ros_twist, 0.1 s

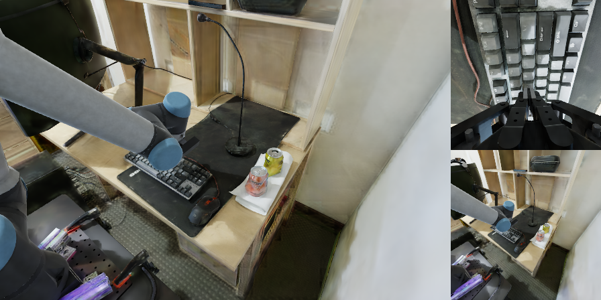R 486 46 62, 0 34 -94, -100 -1 -1, 1. Camera 105 -479 649, 62 43 -66, 58 -81 1

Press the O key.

twist: {linear: {x: -0.002, y: 0.004, z: -0.010}, angular: {x: 0.00, y: 0.00, z: 0.00}}
gripper: {position: 0.000}
